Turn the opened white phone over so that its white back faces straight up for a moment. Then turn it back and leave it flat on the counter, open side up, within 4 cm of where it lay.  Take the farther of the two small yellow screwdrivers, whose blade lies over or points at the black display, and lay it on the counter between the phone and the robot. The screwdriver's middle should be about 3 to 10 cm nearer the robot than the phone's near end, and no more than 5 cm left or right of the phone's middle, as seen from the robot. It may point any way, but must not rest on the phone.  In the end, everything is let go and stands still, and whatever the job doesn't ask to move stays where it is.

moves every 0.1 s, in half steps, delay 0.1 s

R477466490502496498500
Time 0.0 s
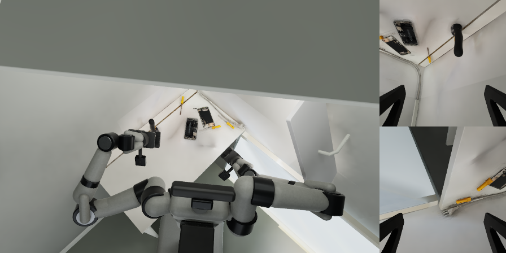C563 R565784354501583556424465554089e618688281 L464736357510584554401505510089e414730277

R456430480505492493500
R438410480507488491500
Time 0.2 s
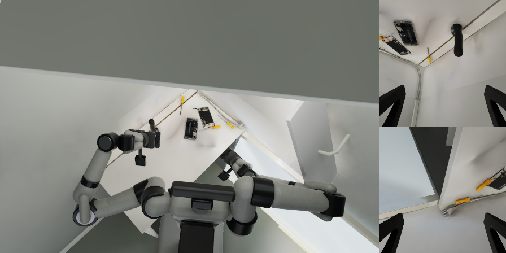C563 R560778351500583556422465552089e617686279 L464736357510584554401505510089e414730277

R443412487507488489500
R438414502511484483500
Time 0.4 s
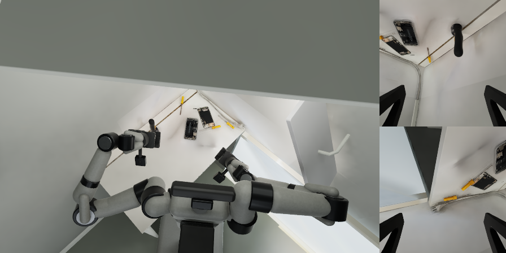C563 R553771346499583555420466549089e615680278 L464736357510584554401505510089e414730277

R427404517514482479500
R424422525512480475500e393382578
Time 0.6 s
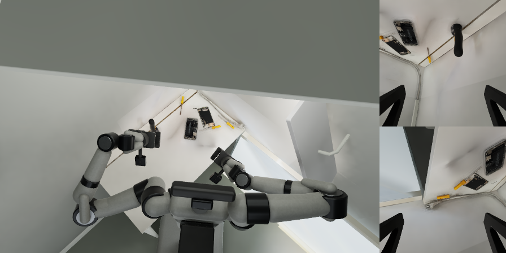C563 R547764347500582557417469546089e608671282 L464736357510584554401505510089e414730277

R424440531511478471500e407416581
R430456530512478475500
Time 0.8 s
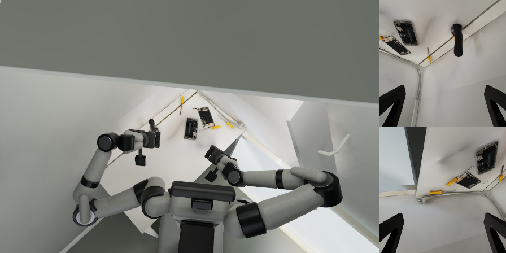C563 R539757349503580560411475537089e600663289 L464736357510584554401505510089e414730277

R447490535504486478500
R452510545500488476500
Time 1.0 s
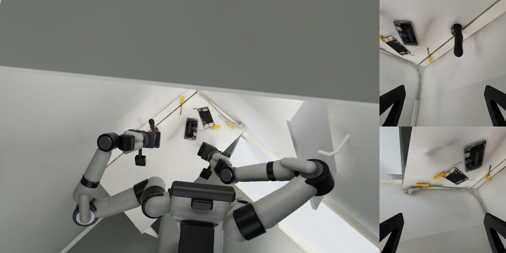C563 R534756352506578562407482532089e594660297 L464736357510584554401505510089e414730277

R448512551500488478500
R458528542498490480500
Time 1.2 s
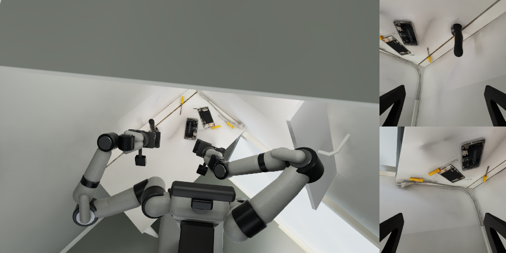C563 R530757358509577563405489528089e589660305 L464736357510584554401505510089e414730277

R462536548498490482500
R466538549496492482500
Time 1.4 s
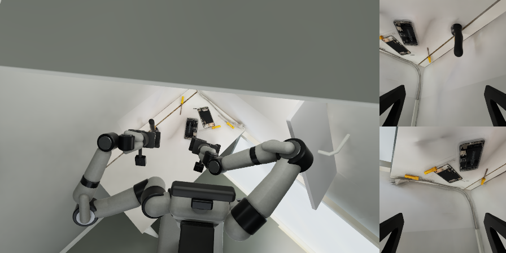C563 R526760363512577563403495526089e583662312 L464736357510584554401505510089e414730277

R466540549495492484500
R468544549495492486500
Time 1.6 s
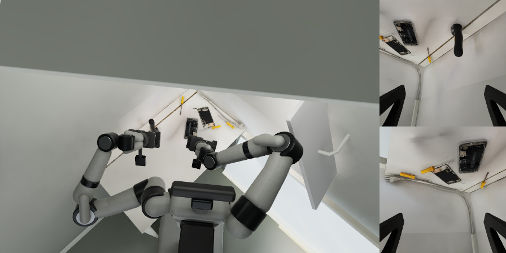C563 R523764368515577562403500523089e579665318 L464736357510584554401505510089e414730277

R474548547495494488500
R474548547495494490500
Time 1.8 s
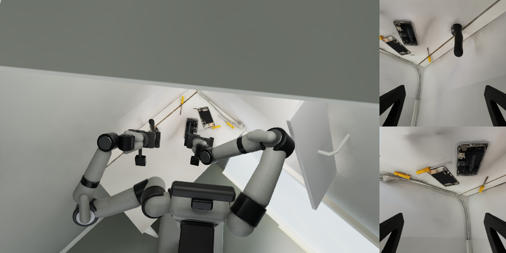C563 R522768373517577561402505521089e575668323 L464736357510584554401505510089e414730277

R474550547493494493500
R476550546493496493500
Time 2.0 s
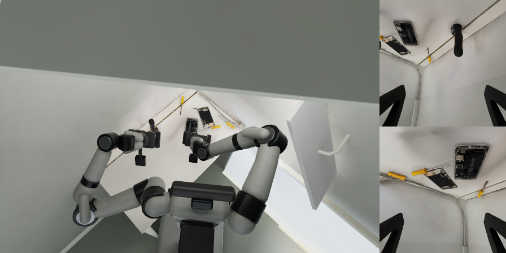C563 R520774378518578560402508519089e572672327 L464736357510584554401505510089e414730277

R476550546494496497500
R476552544494494499500
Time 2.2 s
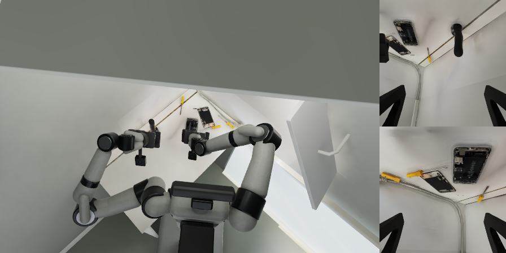C563 R519778383519579559402511518089e570677331 L464736357510584554401505510089e414730277

R480552544494494499500
R478552544492496503500
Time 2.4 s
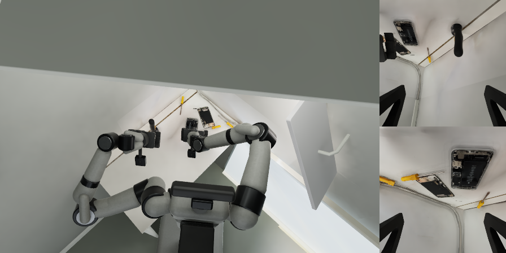C563 R518784387520580556402513517089e568681334 L464736357510584554401505510089e414730277

R474550545493496507500
R478548540495496507500
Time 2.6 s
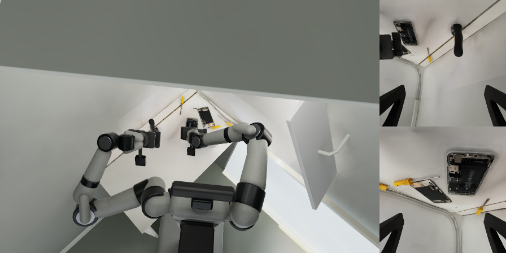C563 R517789392518582554402511516089e567686336 L464736357510584554401505510089e414730277

R484532526496496504500
R484526520495496509500
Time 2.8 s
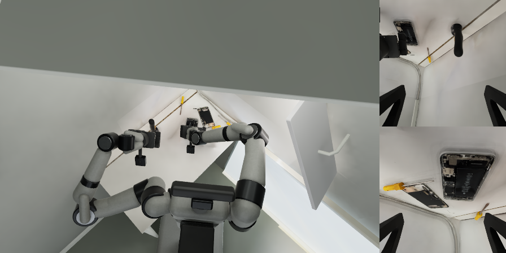C563 R516793395517583553402510515089e566689337 L464736357510584554401505510089e414730277

R484522522495496511500
R490522525497498508500
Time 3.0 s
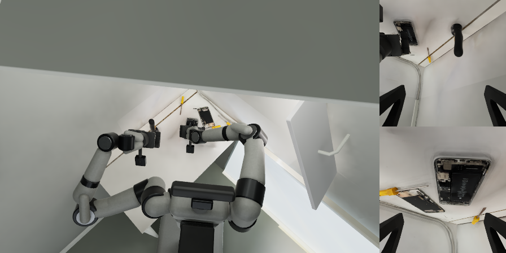C563 R515795397513585551401507513089e566692338 L464736357510584554401505510089e414730277

R491520517497498506500
R485514513499498508500
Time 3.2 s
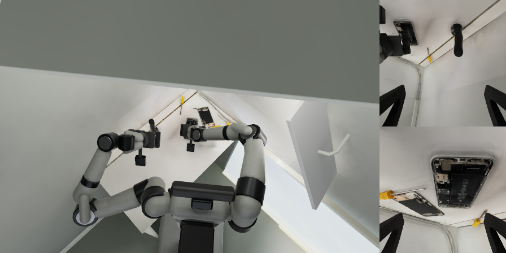C563 R515798398511586550401505513089e567694338 L464736357510584554401505510089e414730277

R487510513499498506500
R489510511498498504500
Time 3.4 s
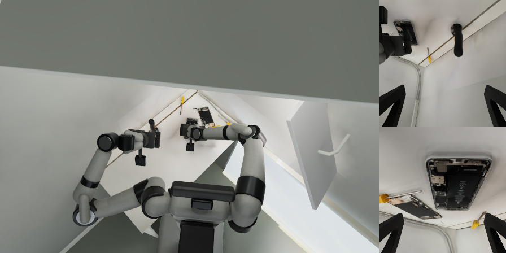C563 R515799399509587549401503513089e567695339 L464736357510584554401505510089e414730277

R489508513498498504500
R489510513499498506500
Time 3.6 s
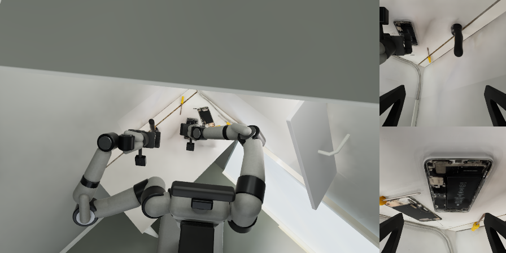C563 R514800400508587549401503513089e566697339 L464736357510584554401505510089e414730277

R491508511
R493502507
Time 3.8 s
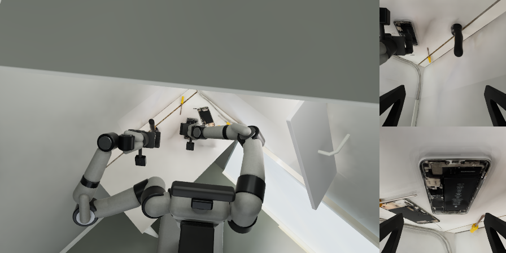C563 R514801401507587548401501513089e566698339 L464736357510584554401505510089e414730277

R490498503
R490498503
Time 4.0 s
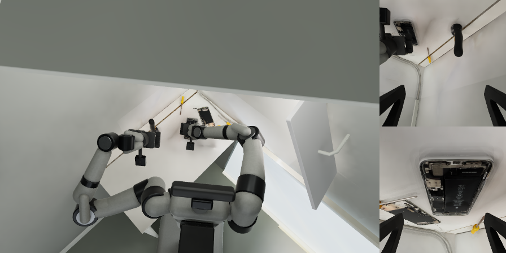C563 R514801401507587548401501513089e566698339 L464736357510584554401505510089e414730277

R492498505
R492498505
R494498503
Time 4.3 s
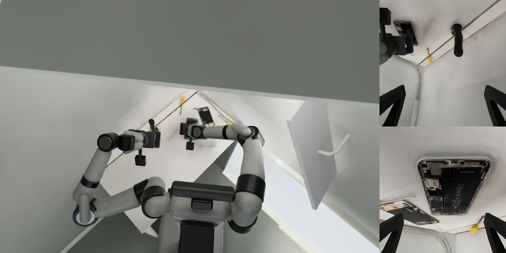C563 R513801401507587548401501512089e566698339 L464736357510584554401505510089e414730277

hold
hold
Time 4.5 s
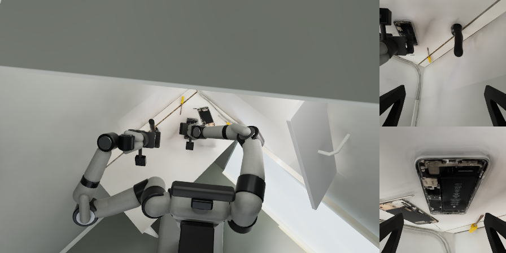C563 R513801402506587549401500512089e566698340 L464736357510584554401505510089e414730277

hold
R499502506
R499504510
R499506510
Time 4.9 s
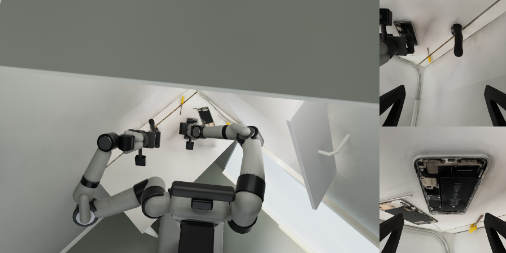C563 R513801403506587549401501512089e566699340 L464736357510584554401505510089e414730277

R497506508
R497508510
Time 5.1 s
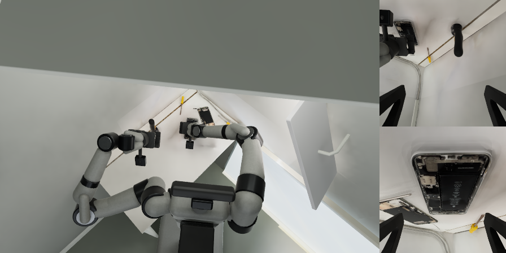C563 R513802404506587549401501512089e565700340 L464736357510584554401505510089e414730277

R497506508
R497506508
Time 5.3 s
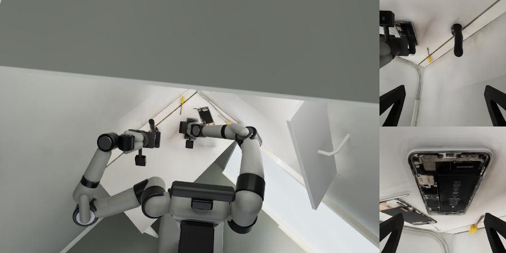C563 R513803405506587549401501512089e564700340 L464736357510584554401505510089e414730277

R497508508
R497506508
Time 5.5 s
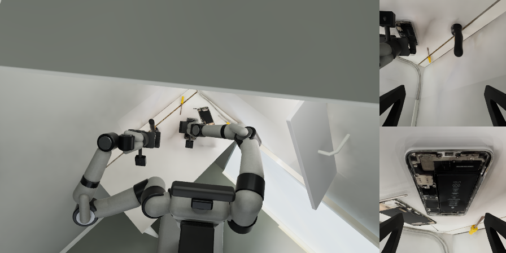C563 R512803406506587549401500512089e564701340 L464736357510584554401505510089e414730277

R499506508500498500500
R497508510
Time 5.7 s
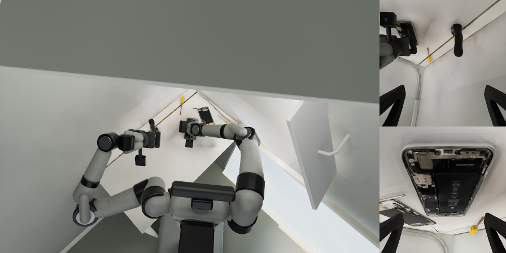C563 R512804407506587549401501511089e563702340 L464736357510584554401505510089e414730277

R499506508
R497508506
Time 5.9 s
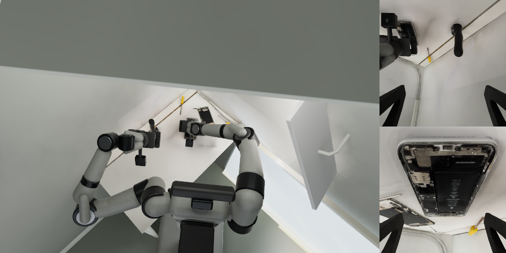C563 R513804408506587549401501511089e563703341 L464736357510584554401505510089e414730277

R497508508
R499506508
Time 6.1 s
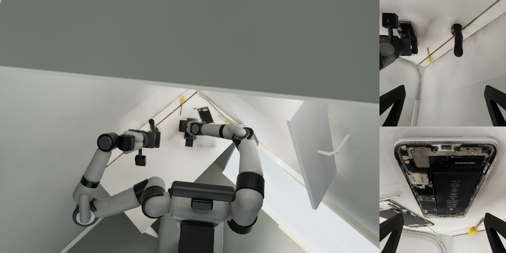C563 R512805409506587549401500511089e562704341 L464736357510584554401505510089e414730277

R499508508
R497510508
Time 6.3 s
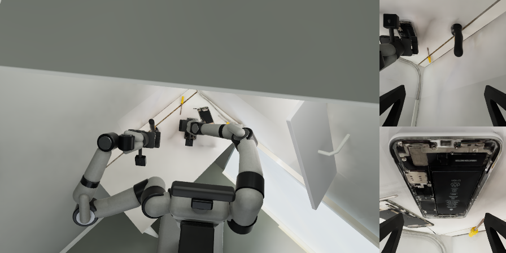C563 R512806410506587549401501511089e562705341 L464736357510584554401505510089e414730277

R499508508500498500500
R499508506
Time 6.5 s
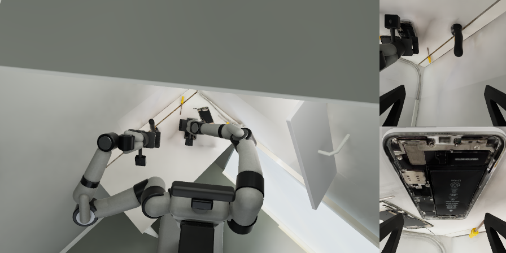C563 R512807410506587549401501511089e561706341 L464736357510584554401505510089e414730277

R501510508
R501508506
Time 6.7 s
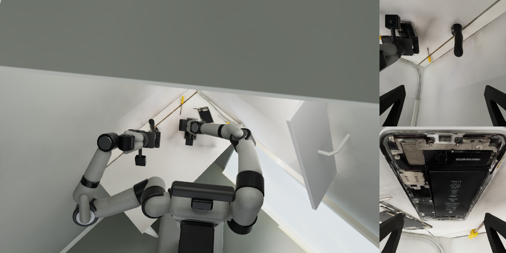C563 R512808412506587549401501510089e560706341 L464736357510584554401505510089e414730277

R499510506
R499510506
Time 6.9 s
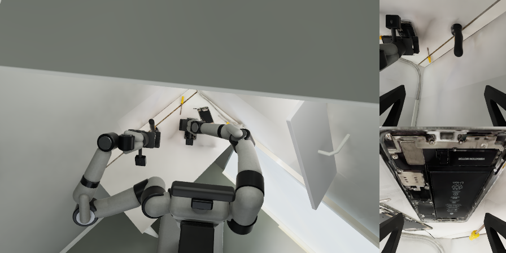C563 R512808412506587549401501510089e560707341 L464736357510584554401505510089e414730277

R499508506
R498510504
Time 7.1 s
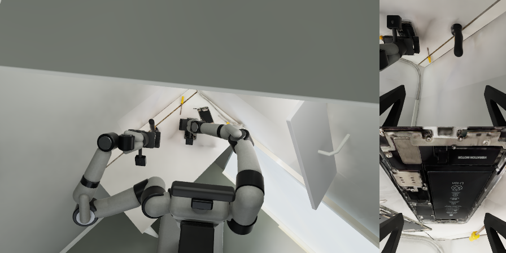C563 R512809413506587549401501510089e559708341 L464736357510584554401505510089e414730277

R498512504
R498512502
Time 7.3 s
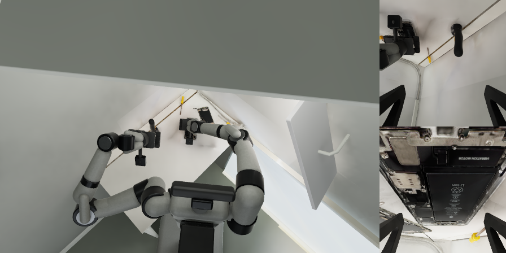C563 R512810414506587549401501510089e559709341 L464736357510584554401505510089e414730277

R500508498
hold
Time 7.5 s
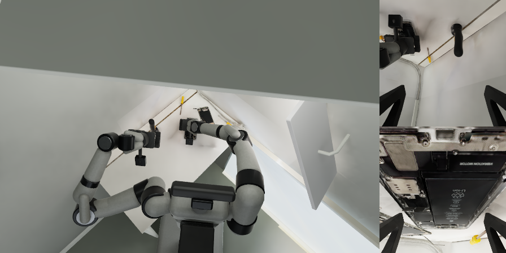C563 R512811413506587549401501510089e558710341 L464736357510584554401505510089e414730277

hold
hold
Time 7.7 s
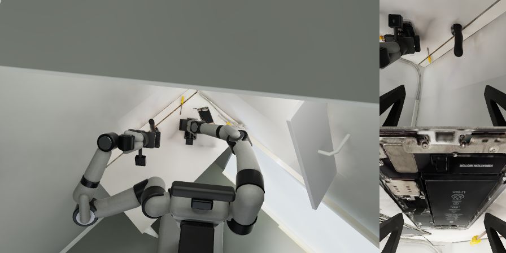C563 R512811413506587549401501510089e558710341 L464736357510584554401505510089e414730277

R500500500500500500460
R500500500500500500460
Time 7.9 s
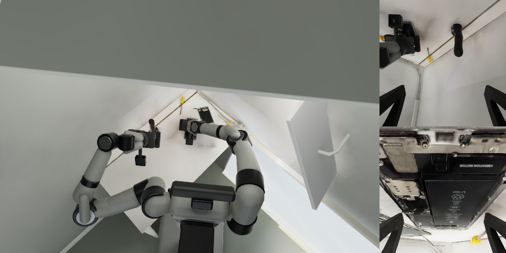C563 R512811413506587549401501510075e558710341 L464736357510584554401505510089e414730277

R498500500500500500460
R500500500500500500460
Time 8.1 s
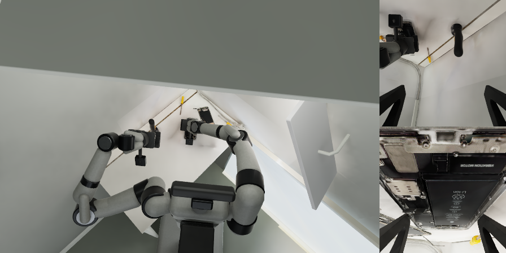C563 R512811413506587549401501510075e558710341 L464736357510584554401505510089e414730277

R500500500500500500460
R494468503491500513490
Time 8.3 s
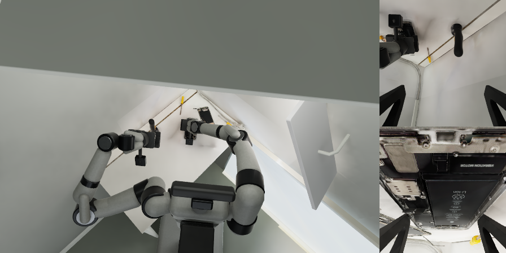C563 R512811413506587549401501510075e558710341 L464736357510584554401505510089e414730277

R489436507480502524490
R495424514478504528490
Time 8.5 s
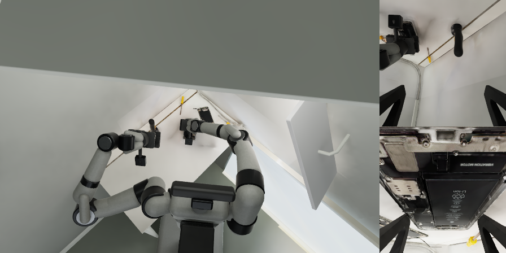C563 R509807412497591541401493509075e560707341 L464736357510584554401505510089e414730277

R497432514478504528490
R502452504476504528490
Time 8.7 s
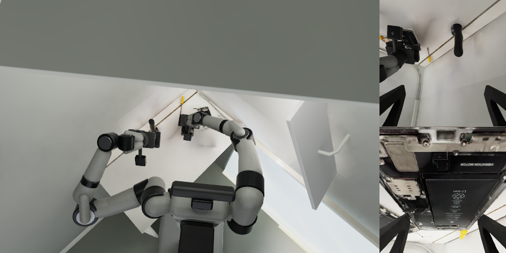C563 R507799413487593534402483510075e561704342 L464736357510584554401505510089e414730277

R500456500476506528490
R494454497477506530490
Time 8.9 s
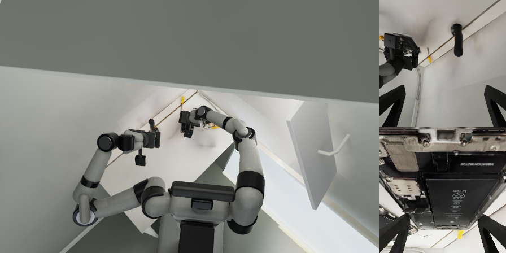C563 R506795412478594526404474514075e563703342 L464736357510584554401505510089e414730277

R488454495477506530490
R489460491477504530490
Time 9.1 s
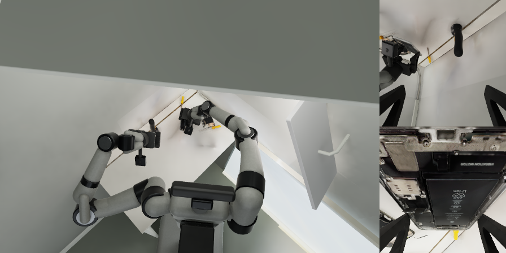C563 R504790412468593518408465517075e564703342 L464736357510584554401505510089e414730277

R489462489475504530490
R487464487475506532490
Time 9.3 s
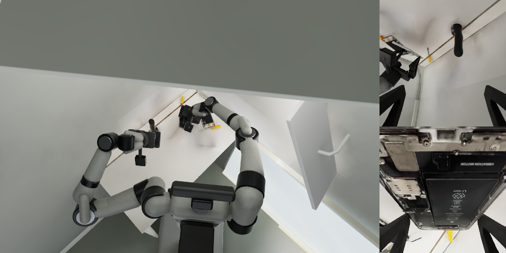C563 R502785410458590510412457521075e564704342 L464736357510584554401505510089e414730277

R485464487475506530490
R482466482475504530490
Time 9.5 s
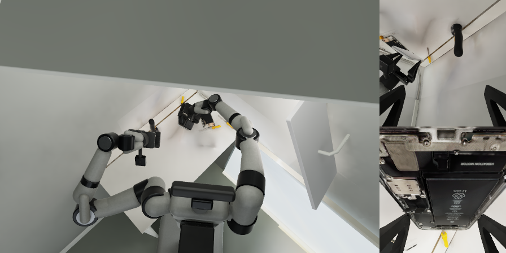C563 R500781409447585504419448526075e565705342 L464736357510584554401505510089e414730277

R484468481477504530490
R478466476477502532490
